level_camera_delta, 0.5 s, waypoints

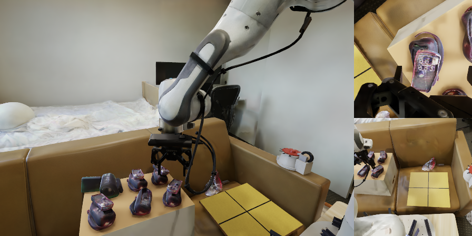R -19 380 555, 0 100 -9, -99 1 11, 85. Camera 776, 0 28 96, 100 0 0

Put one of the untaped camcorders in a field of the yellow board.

R499579478504501499500
